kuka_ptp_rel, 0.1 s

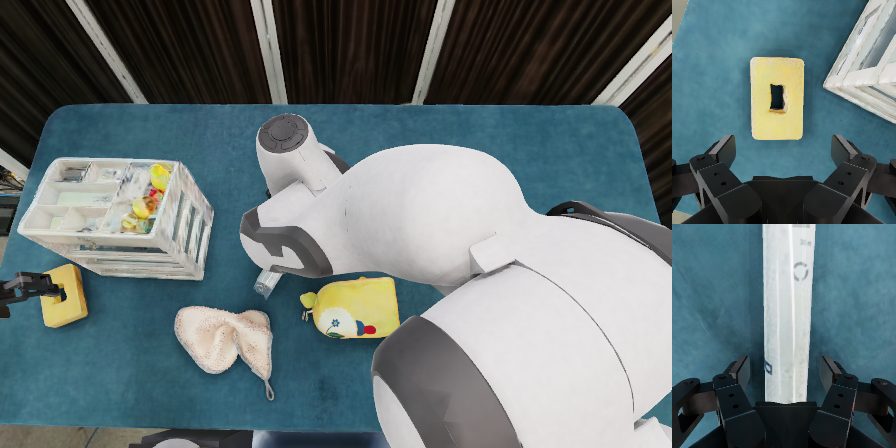R joints 21 30 11 -121 -11 149 21, 489 59 30, 0 0 -100, -44 -90 0, 62. L joints 30 -10 14 -161 -10 153 -18, 283 508 118, 11 -6 -99, 44 -89 10, 85. Camera 180 -31 841, 35 2 -94, 5 -100 -1

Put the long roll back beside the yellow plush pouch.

R: PTP_REL {A1 -0.08, A2 -0.78, A3 0.14, A4 -0.18, A5 0.30, A6 -0.62, A7 -0.19}
R: GRIP(62.2)
L: GRIP(85.0)
